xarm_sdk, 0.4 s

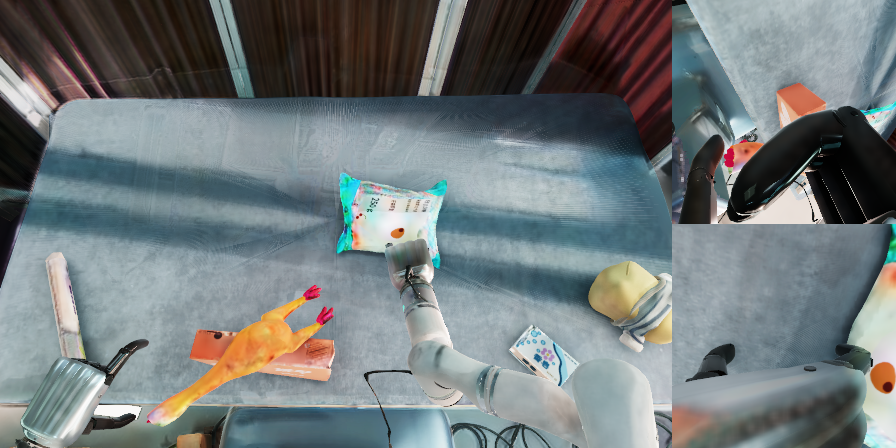R 501 -156 19, -2 0 -100, 99 15 -2, 105, tips -1 69 139, -7 160 142, -16 79 91, -33 80 77, -49 79 65. L 301 295 151, 31 -52 -80, 86 -20 47, 104, tips -9 66 144, -5 158 149, 11 78 90, 26 80 78, 42 87 67. Camera 188 -36 863, 47 1 -88, -3 -100 -3
right.set_servo_cartesian([500.8, -155.9, 18.6, -179.1, 0.0, 98.9])
right.set_gripper_position(850)
right.move_thumb(-1.2, 68.5, 138.7)
right.move_index(-6.8, 159.7, 142.2)
right.move_middle(-16.3, 79.5, 91.4)
right.move_ring(-32.7, 79.7, 77.3)
right.move_little(-48.8, 78.7, 65.4)
left.set_servo_cartesian([301.2, 294.8, 150.9, 149.7, 22.7, 64.4])
left.set_gripper_position(850)
left.move_thumb(-9.2, 65.9, 144.5)
left.move_index(-4.7, 158.2, 148.8)
left.move_middle(11.2, 78.4, 90.0)
left.move_ring(26.2, 79.8, 78.4)
left.move_little(41.6, 87.2, 66.7)

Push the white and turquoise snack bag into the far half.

right.set_servo_cartesian([533.4, -163.0, 17.4, -179.6, 0.1, 99.0])
